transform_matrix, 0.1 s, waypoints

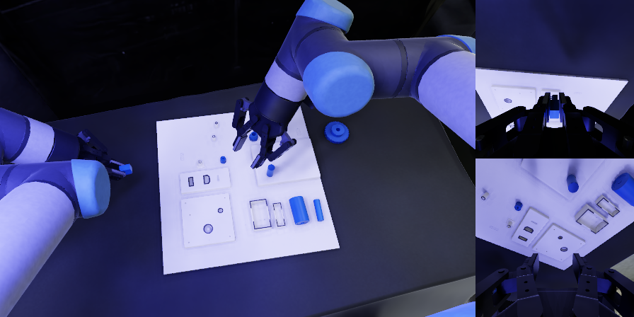R 433 -98 160, -23 44 -87, -88 -47 0, 43. L 477 168 130, -1 -51 -86, 100 -1 0, 11. Camera 146 8 748, 43 -12 -90, -26 -97 1
right matrix: 0.409 -0.882 -0.232 0.433 -0.764 -0.471 0.441 -0.098 -0.498 -0.003 -0.867 0.160; gripper: 0.043
left matrix: 0.011 1.000 -0.010 0.477 0.861 -0.014 -0.508 0.168 -0.508 -0.003 -0.861 0.130; gripper: 0.011

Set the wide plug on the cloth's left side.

right matrix: 0.768 -0.464 -0.442 0.398 -0.401 -0.886 0.233 -0.159 -0.500 -0.001 -0.866 0.117
left matrix: 0.001 1.000 -0.001 0.491 0.866 -0.001 -0.500 0.273 -0.500 0.000 -0.866 0.085; gripper: 0.000
